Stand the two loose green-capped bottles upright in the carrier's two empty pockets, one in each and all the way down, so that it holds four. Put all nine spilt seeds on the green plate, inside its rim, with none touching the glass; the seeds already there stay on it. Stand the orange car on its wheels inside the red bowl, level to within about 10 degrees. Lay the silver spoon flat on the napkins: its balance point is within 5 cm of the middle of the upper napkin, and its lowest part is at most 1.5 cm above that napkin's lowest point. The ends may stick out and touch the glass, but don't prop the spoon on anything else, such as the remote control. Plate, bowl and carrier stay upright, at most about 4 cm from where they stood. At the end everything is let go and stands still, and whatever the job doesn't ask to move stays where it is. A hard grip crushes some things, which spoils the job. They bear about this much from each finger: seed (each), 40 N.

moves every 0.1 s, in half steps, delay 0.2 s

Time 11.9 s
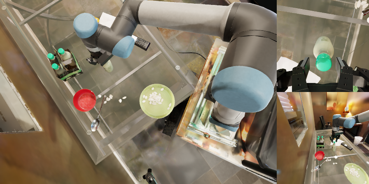C580 R459706327501600500432500427044

R500500496
R500500496
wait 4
R500500500500500500460
R500500500500500500460
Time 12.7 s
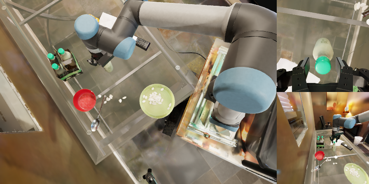C580 R459706327501600500432500427044

R500500500500500500460
R500500500500500500470
R500500500500500500476
R500500500500500500476
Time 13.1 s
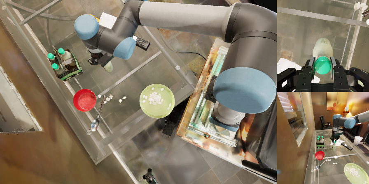C580 R459706327501600500432500427024

R500486500500504500476
R500474500500508500490
R487450499502538501490
R472436500501566503490
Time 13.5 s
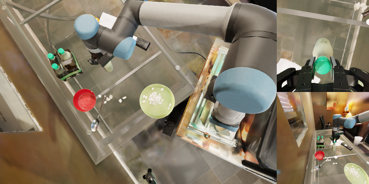C580 R459704327501600500430500428024

R452424499501592503490
R444424499499598502490
R435428496500602500490
R432434496500602500490
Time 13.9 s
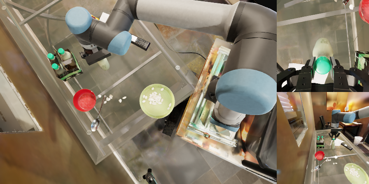C580 R454694326500600500408500461024

R426440495500600500490
R423444496500600500490
R419450495500600500490
R417454494500602500490
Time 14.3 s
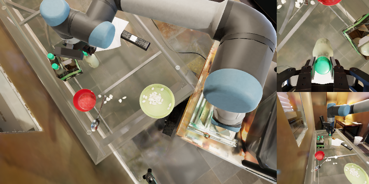C580 R441681326500600500405500531024

R419464495499594502490
R423472496497588501490
R429486497498562499490
R435494496498540499490
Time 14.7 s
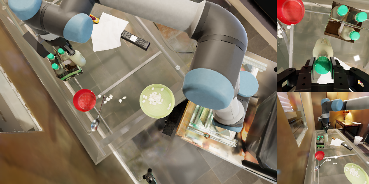C580 R428674325500600500435500576024

R451502496500514500490
R466504498
R484504500
R491504499
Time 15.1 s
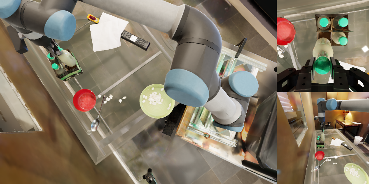C580 R417673324500600499454500589024

hold
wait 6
R492510498
R485520493
R485536493
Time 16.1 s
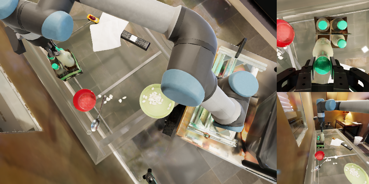C580 R416673324500600499454500589024

R490546497
R497564501
R500576500
R501592498
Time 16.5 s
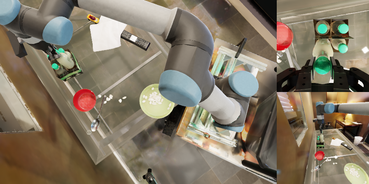C580 R414681323500600499454500589024

R501598498
R500590500
R502576501
R502550501
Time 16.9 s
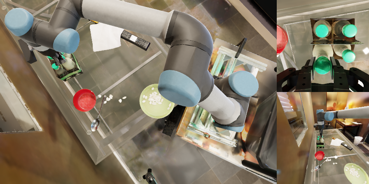C580 R414696323500600499454500589024

R503536499
R503518499
R503510499
R502506501
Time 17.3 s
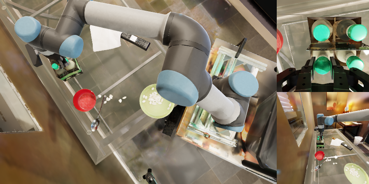C580 R414704323499600499454500589024

R502504501
R502504501
hold
hold
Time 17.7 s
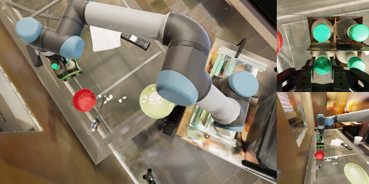C580 R414705323500600499454500589024

hold
R500500500500500500514
R500500500500500500510
R500484500500500500510
R500468500500500500505
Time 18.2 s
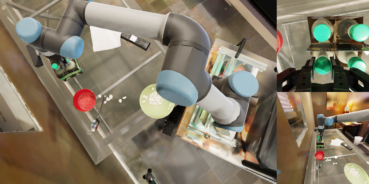C580 R414705323500600499454500589028

R503442490500494500500
R505424480500486500500
R517442438502474501500
R526470403502466501500
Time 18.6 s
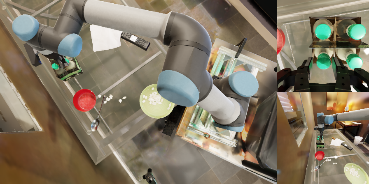C580 R414699322500600499453501588033

R539512377502460501500
R543528374500458500500
R551550377500458500500
R555556381500458500500
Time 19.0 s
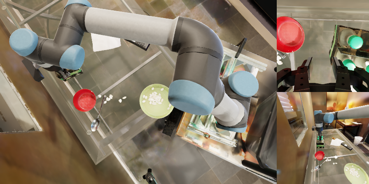C580 R419696306500600500435500576033

R560564389502458501500
R562568393502456501500
R566572398500456500500
R570576402500458500500
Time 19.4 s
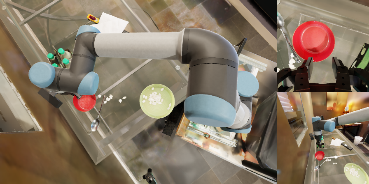C580 R429707285500600500418500557033

R566576414500462500500
R563574423500464500500
R548564443500478500500
R538556455500490500500
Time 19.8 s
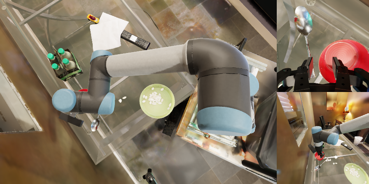C580 R442723267500600500405500532033

R520540475
R512530484
R506516494
R505510496
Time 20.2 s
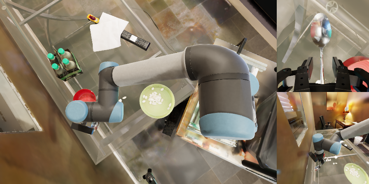C580 R447731262500600500404500528033

R503504499
R501504498
R501504498
hold
hold
